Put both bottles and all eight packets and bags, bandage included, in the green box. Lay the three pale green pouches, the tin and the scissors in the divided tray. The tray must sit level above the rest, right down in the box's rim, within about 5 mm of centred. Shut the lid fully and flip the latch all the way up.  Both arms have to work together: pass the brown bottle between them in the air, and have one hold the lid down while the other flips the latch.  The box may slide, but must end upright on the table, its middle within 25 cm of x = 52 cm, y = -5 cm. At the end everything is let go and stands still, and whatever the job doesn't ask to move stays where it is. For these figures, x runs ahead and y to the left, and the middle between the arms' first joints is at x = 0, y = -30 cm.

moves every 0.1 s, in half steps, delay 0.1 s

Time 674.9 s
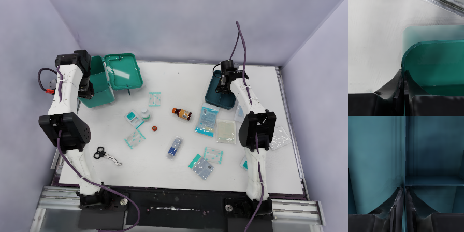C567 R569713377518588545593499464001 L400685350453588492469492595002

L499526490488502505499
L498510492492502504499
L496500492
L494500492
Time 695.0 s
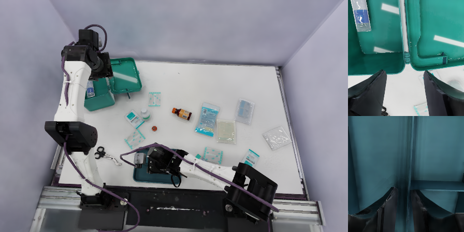C567 R485713276451587501503501600017 L426668367484588545597507523052

L654522391456510466500
L633530404460506474500
L613544411459502484500
L586556425461500492500
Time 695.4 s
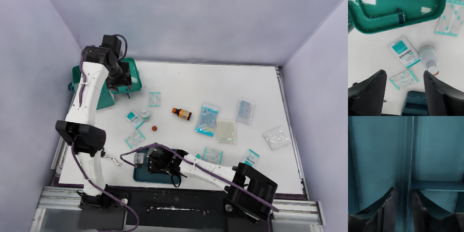C567 R485713276451587501503501600017 L448671355498595530599497516052

L567560440464500496500
L549568451466498498500
L538570458468498500500
L532572462468500500500
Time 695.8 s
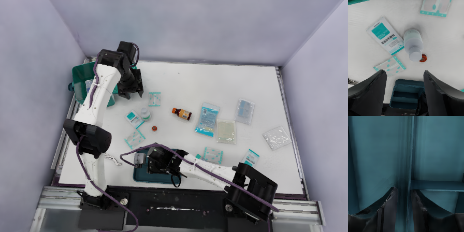C567 R485713276451587501503501600017 L458676349501598520599495516052

L530570466470500502500
L526560470474502501500
L524556471474502501500
L520550471476502501500
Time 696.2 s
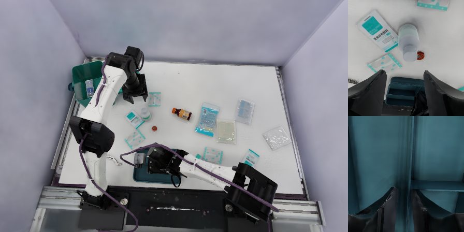C567 R485713276451587501503501600017 L462681346502599514598496517052

L516548473478502501500
L513542475480502501500
L509538477480502501500
L507532482484502501500
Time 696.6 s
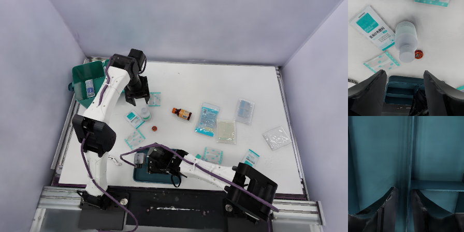C567 R485713275451587501503501600017 L464684345502599511598496517052

L507532482484502501500
L507530482484502503500
L507530484484502503500
L505528484486502503500
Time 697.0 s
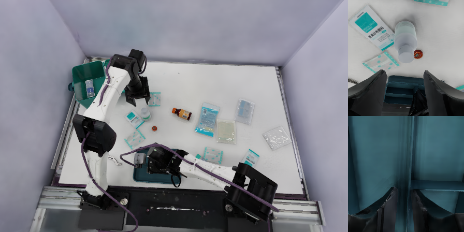C567 R485713275451587501503501600017 L464685345502600509599497517052

L503516488490502501500
L500500492
L498492496
L498492498
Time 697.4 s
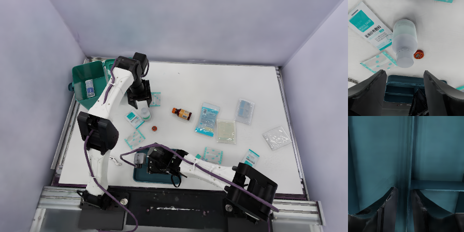C567 R485713275451587501503501600017 L465689343501600504599498516052

L498492500
L498492502
L498492502
L498492504
L498492504
L498492504
L498494502
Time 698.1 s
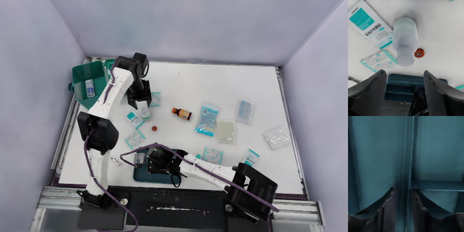C567 R485713275451587501503501600017 L465689343501600503599498516052

L500494502
L500496502
L500496502
L500496502
L500496502
L500496502
L500496502
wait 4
L502514498496500502500
L504532496490500505500
L504542494490500505500
L504554494490498505500
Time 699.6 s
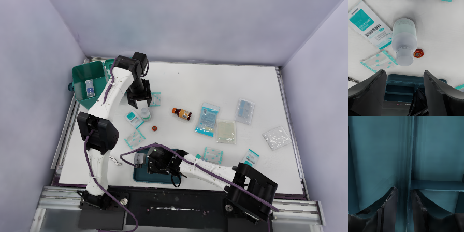C567 R485713275451587501503501600017 L465688343502600504599498516052

L502566492488498505500
L501570490488500505500
L504564496492500504500
L504558500494500504500
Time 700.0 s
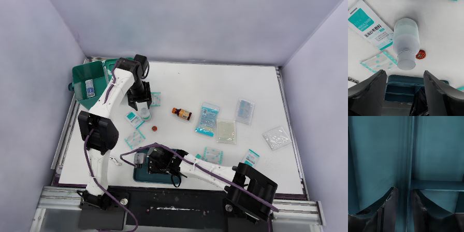C567 R485713275451587501503501600017 L465692342501600501599499516052

L504548500494500502500
L504542498494500502500
L504540494492500504500
L502540492492500504500
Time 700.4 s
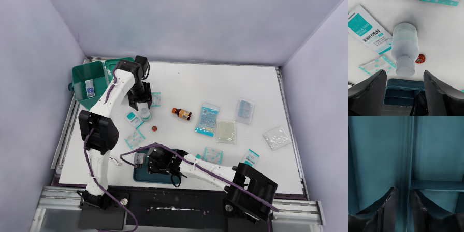C567 R485713275451587501503501600017 L465693343501600502599499516052

L502538492492500504460
L502538492492500504460
L502534492492500504460
L502530494494498502475
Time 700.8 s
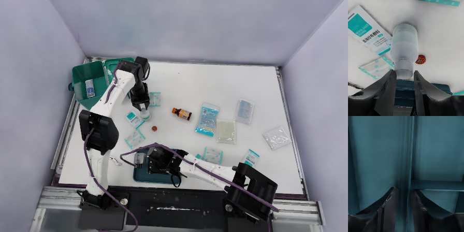C567 R485713275451587501503501600017 L465694343501600502599499516026

L502530494494498502476
L500530494494498502475
L500530494492498502490
L502530494492498502490
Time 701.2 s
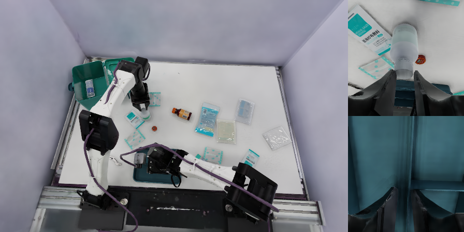C567 R485713275451587501503501600017 L465694342501600502599499516026

L500528496492498502490
L500530494492498502490
L500530496492498502490
L500530494492498502490
L500530496492498502490
L500528494492498502490
L500490494504498500490
L500450494514498495490
R504464500 L500396494527498490490
R506430500 L502344498539498484490
R505384518500502500515 L500300504553500479490
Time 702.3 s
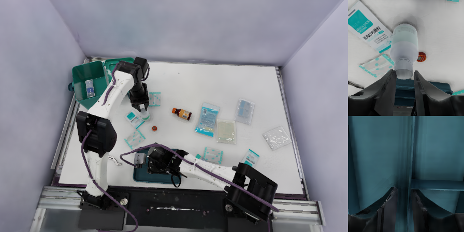C567 R486713275453588500503502600017 L465691341502600505599497516026

R492338541504504506515 L498282504557500477490
R497346594505508510540 L467296520561496480490
R522384635504512506537 L436320536563490482490
R547442658500518500528 L389378556558482493490
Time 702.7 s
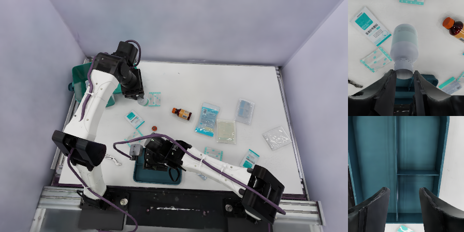C567 R485694283450586504507500600050 L464662343511594532598484514026

R551482663496522496506 L357416582560476501490
R543506658494520496500 L343450599558476507490
R535508654494518500500 L342466609559478511490
R526500643498516504500 L345464619563478512490
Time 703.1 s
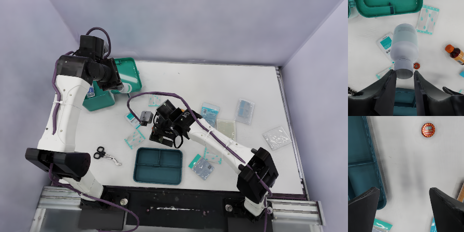C567 R493690311452587512524499597067 L444653350506585552595479523026

R522496631500516506500 L341456621569476514490
R516502605500508506500 L346458617571480514490
R511508590498502504500 L350462615571482514490
R508514568498498504500 L372472604565488512490
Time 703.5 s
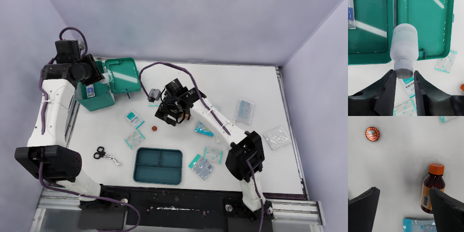C567 R498692335453586518535499594067 L417659365492572569592478533026

R505516556 L393482594561494511490
R504516542498498504500 L423484581553500509490
R502510538 L442488569545502507490
R500506534 L467512560536504506490
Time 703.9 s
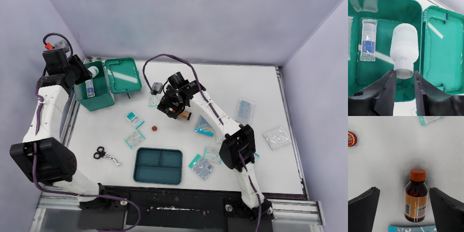C567 R499696343453587518537500593067 L404664373487559580591475534026

R498504530 L483544551528504506490
R498502526 L494578542520504505490
R497502522500496504500 L500592540518504505490
R497500514 L498576542520502505490
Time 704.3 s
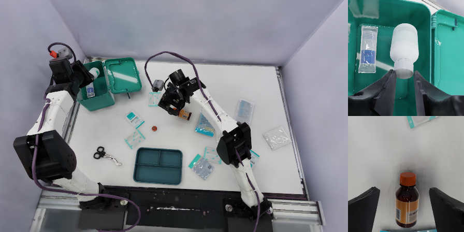C567 R500698346453586518537500593067 L402676375487557581591474533026

R496496508 L500558542522502505490
R496494504 L501532544524502507490
R494492504 L500520542524502507490
R494492504 L498512538522500505490
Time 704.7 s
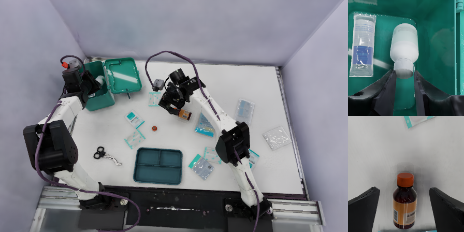C567 R500699347454587518537501593067 L403692376488557582591474532026

R494490504502496504500 L498510534520500505490
R494492506 L498506530516500505490
R496494504 L498504526516500505490
L495500524514500503490
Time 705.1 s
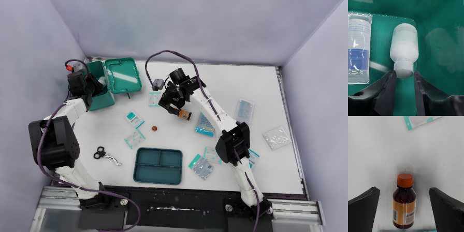C567 R499697348452586518535500593067 L404697378488554583591473531026

L495502522512498503490
R502504500 L495500518510498503490
R502504498 L497500514508498502490
R502504500 L497500512508498502490
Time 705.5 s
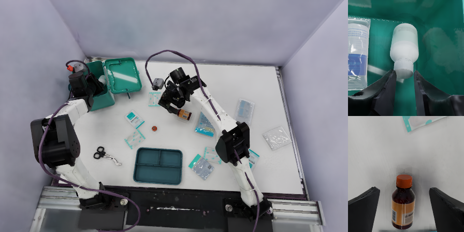C567 R499697348451586518535500594067 L404697380487551585592473530026

L497498510506500502490
L497498510506500502490
L497498510506500502490
L496498508
